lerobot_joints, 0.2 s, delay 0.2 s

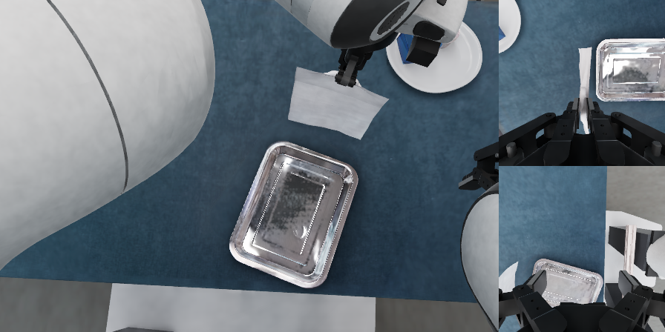R joints -3 -42 -6 -155 -3 111 38, 312 -301 299, -4 2 -100, -100 -2 4, 85. L joints -26 23 -14 -93 6 115 21, 528 -154 258, 0 0 -100, -96 29 0, 9. Camera 208 -41 794, 29 3 -96, 9 -100 0
{"right_j1.pos": -3.1, "right_j2.pos": -41.9, "right_j3.pos": -5.7, "right_j4.pos": -154.8, "right_j5.pos": -3.5, "right_j6.pos": 110.9, "right_j7.pos": 38.0, "right_grip.pos": 100, "left_j1.pos": -25.7, "left_j2.pos": 22.7, "left_j3.pos": -13.7, "left_j4.pos": -93.1, "left_j5.pos": 5.8, "left_j6.pos": 115.0, "left_j7.pos": 20.6, "left_grip.pos": 10}

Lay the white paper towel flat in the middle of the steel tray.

{"right_j1.pos": -3.1, "right_j2.pos": -41.9, "right_j3.pos": -5.7, "right_j4.pos": -154.8, "right_j5.pos": -3.5, "right_j6.pos": 110.9, "right_j7.pos": 38.0, "right_grip.pos": 100, "left_j1.pos": -25.8, "left_j2.pos": 20.7, "left_j3.pos": -14.0, "left_j4.pos": -98.5, "left_j5.pos": 5.4, "left_j6.pos": 118.5, "left_j7.pos": 20.0, "left_grip.pos": 0}
